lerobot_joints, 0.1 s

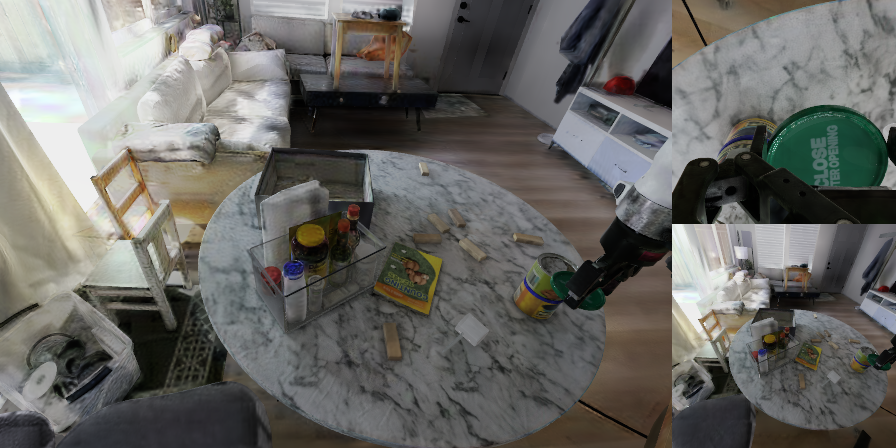R joints -17 -16 -2 -155 1 139 -2, 370 -119 159, -2 1 -100, 30 95 0, 86. Camera 396 480 596, 56 -53 -63, -64 -77 7
{"j1.pos": -16.5, "j2.pos": -16.4, "j3.pos": -1.6, "j4.pos": -155.4, "j5.pos": 0.7, "j6.pos": 139.2, "j7.pos": -2.0, "grip.pos": 97}

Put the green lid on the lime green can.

{"j1.pos": -19.1, "j2.pos": -4.9, "j3.pos": -4.3, "j4.pos": -140.6, "j5.pos": 0.6, "j6.pos": 132.1, "j7.pos": -2.2, "grip.pos": 51}
